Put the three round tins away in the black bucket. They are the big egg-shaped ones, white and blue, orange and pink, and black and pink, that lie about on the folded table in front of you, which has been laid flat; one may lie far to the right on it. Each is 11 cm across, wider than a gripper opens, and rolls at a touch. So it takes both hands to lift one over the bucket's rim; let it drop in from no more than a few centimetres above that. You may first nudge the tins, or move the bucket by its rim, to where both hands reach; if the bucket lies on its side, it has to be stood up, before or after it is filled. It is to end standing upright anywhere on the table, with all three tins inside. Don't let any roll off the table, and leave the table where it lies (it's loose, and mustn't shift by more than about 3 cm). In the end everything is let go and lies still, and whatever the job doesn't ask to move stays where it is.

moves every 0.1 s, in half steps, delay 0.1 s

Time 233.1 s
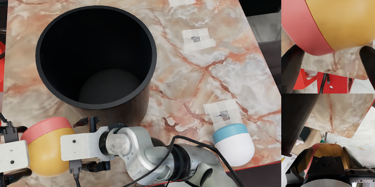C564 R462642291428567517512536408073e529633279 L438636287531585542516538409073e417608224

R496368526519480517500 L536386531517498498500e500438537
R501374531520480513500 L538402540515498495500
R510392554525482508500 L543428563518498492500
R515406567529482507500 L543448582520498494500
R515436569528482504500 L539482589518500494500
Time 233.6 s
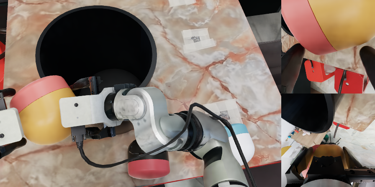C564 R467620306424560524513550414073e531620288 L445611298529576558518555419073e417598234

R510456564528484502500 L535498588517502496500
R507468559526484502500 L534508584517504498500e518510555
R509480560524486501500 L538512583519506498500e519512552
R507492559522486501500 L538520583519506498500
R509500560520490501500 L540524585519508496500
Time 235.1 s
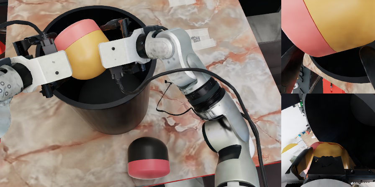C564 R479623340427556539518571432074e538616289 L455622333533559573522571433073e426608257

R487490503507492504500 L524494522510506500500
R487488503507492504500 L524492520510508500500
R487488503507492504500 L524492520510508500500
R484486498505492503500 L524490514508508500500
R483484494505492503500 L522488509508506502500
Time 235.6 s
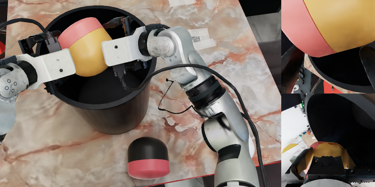C564 R480625343427555541519573434074e538616289 L456624336534558574522572434073e428609258

R481482492503492503500 L521486507508506502500
R482482490503492505500 L521484507508506502500
R484482490503492505500 L521484505508506500500
R484482490503492505500 L523484505508506500500
R484484490503492505500 L522484503506506499500
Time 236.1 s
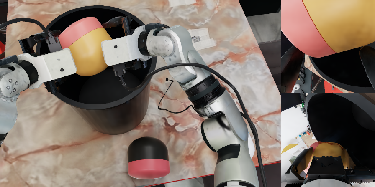C564 R480624343427555541519573435074e538616289 L456624337533557575521573435073e428609259

R486486491501494504500 L520486503504506499500
R486488491501494504500 L520486501504508499500
R486488491501494504500 L520486501504508499500
R486488491501494504500 L520488501504508499500
R486490491501494504500 L520488501504506499500
R486490491501494504500 L520488501504506499500
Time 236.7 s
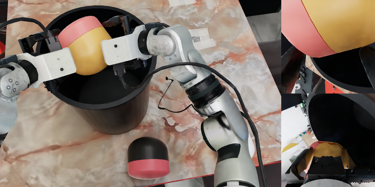C564 R479624343427555541519573435074e538615289 L456624337532557575522573435073e428609259

R486490491501494504500 L520488501504506499500
R486488491501494504500 L520488501504508499500
R486488491501494504500 L520488501504508499500
R486490491501494504500 L520488501504508499500
R486490491501494504500 L520488501504506499500
R505490495501494504500 L501488494504506499500
R522490501501494504500 L482488490504506499500
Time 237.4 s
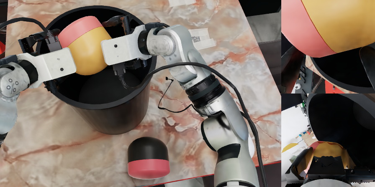C564 R479624343427555540519574435074e539615289 L456624337533557575521573435073e427609258

R539490507501494504500 L469488485504508499500
R555496519 L452490485
R564490496496506501500 L463490463499500498500
R565486468490506498500 L486484443497502495500
R550482462492506498500 L502484445499504494500
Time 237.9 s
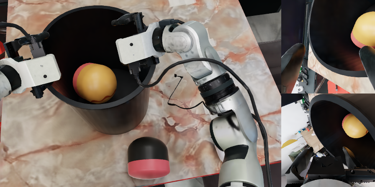C564 R488622341425555537522574436074e544615288 L450621331537555575519574436073e423609252

R545482455492506500500 L513488442499506494500
R551492448490506500500 L515494434498506491500
R561492440490508500500 L516492424500506492500
R543490457493506503500 L513490445499504494500
R543502457493506503500 L516500446501504494500
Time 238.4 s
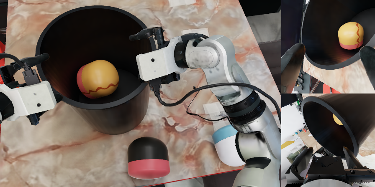C564 R497620329426557534522570432074e555618281 L454620317544554572518573434073e419610241

R548516454491506502500 L520514441500504492500
R558526444492506500500 L523524427498506491500
R540512460496506501500 L520508449501504494500
R535518465498506501500 L522516456503504497500
R537534465498506501500 L524532456501504496500
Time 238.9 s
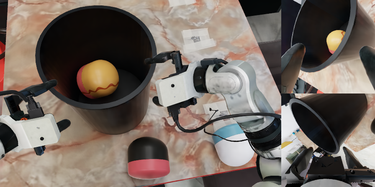C564 R504624318425558532522567429074e564622272 L460624305550551570520572434073e417610230

R545552457496506499500 L529548447499504496500e501516453
R533530473 L521530462e501512467
R530532476 L522534468502502499500
R531546474500504502500 L523546470502502500500
R536566467 L529566464498504500500
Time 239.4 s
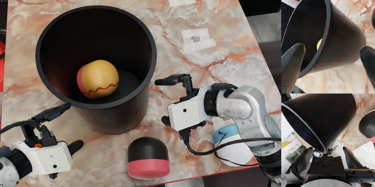C564 R510635308424558530521565427074e568627261 L466633296555548568521571433073e417614223

R527546480 L521554472
R527548482 L522558474
R528558478502502499500 L527568473496502501500
R533574471 L534582467494502499500
R527554480500502498500 L522566474494502501500
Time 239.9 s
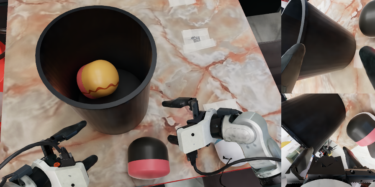C564 R514647302423556531519566428074e569632249 L473644290558546567520571433073e419619220

R527554480502502499500 L524568475495502503500
R530560476 L526574477495502503500
R531568472500502500500 L531580474493502503500
R528560476 L524572475493502503500
R524552477498500500500 L519562478493502503500
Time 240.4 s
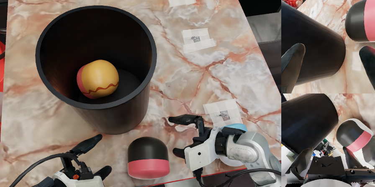C564 R517656298422553533518569430074e568634241 L479654288559546566520572433073e422626219

R521544478 L517552481493502503500
R519538480 L514546483493502503500
R519534482495500497500 L512538482493500503500
R516532483 L510534484493500503500
R516530483494502499500 L510530484494500501500
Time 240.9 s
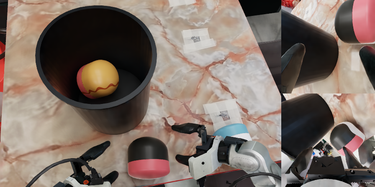C564 R520662296420551532518571432074e566635239 L482662286560546566519571433073e425631219

R516528485494502499500 L508532483493500503500
R516528483494502499500 L510530484494502501500
R516526485495502497500 L510528484494502501500
R513520487495504497500 L506522485494502501500
R513516489493504496500 L504516484
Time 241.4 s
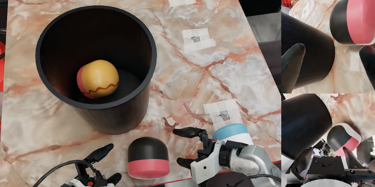C564 R520665294420550533518572433074e566636238 L484665286560547565519571432073e426632219

R510514490493504496500 L503514486
R510512492493502496500 L503514486
R512512493493502496500 L501514486495500503500
R510510494494502499500 L503512486
R505506495 L503508488
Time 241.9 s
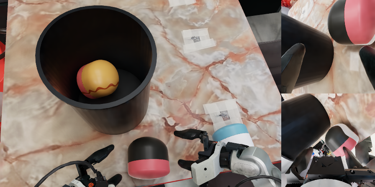C564 R522666293421552532518570431074e566635237 L484667285559548565518570431073e426632219

R503502497 L504504493
L501502494
hold
hold
hold
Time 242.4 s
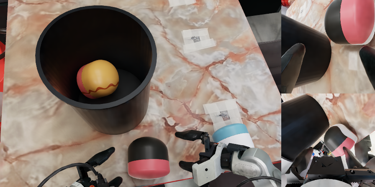C564 R522666293421552532518570430074e566635237 L484667284559548564518570431073e426633219

hold
R500522502500504500500 L498522508500504500500
R501542504502506500500 L496542516500506500500
R501566506502510500500 L497566524501510502500
R499576506504512501500 L499576524501514502500
R498562501502508500500 L500562518501512502500
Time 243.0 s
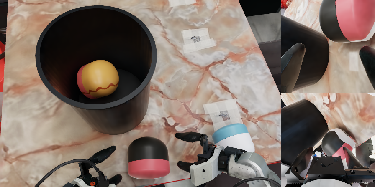C564 R522675295422550538511571430074e563638237 L484675288562548562514571431073e428635223

R490558498502508500500 L507560516500512502500
R482558500501508502500 L514558518501512502500
R466548498501506502500 L527548518501510502500
R458536494 L532536512
R457516492 L535516508
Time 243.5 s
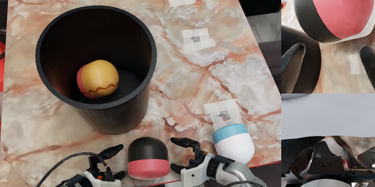C564 R518685295424548544506572430074e557643238 L489686291567548556507572431073e432639230

R458506496 L531506509
R476476497 L521478507
R490452491502498500500 L522452501502504500500
R498406491507500504500 L533402499507508497500
R501370502513502507500 L537366507511508496500
